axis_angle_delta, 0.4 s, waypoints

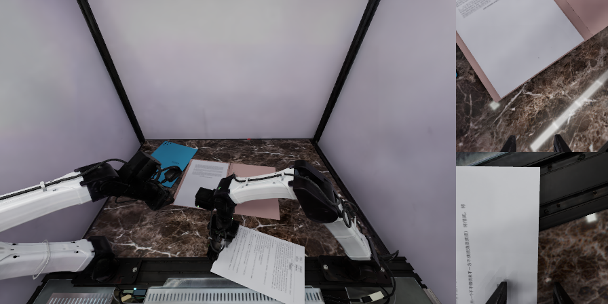R 90 29 15, -30 8 -95, 33 94 -2, 39. L 189 223 152, 36 -33 -87, -67 -74 0, 30. Camera -165 3 675, 76 0 -65, 0 -100 -1

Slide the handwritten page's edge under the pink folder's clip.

right position: 0.0 0.1 0.1; rotation: 0.97 0.23 -0.03 0.4; gripper: 0.0
left position: 0.0 0.0 0.0; rotation: 0.33 -0.33 -0.89 0.1; gripper: 3.1
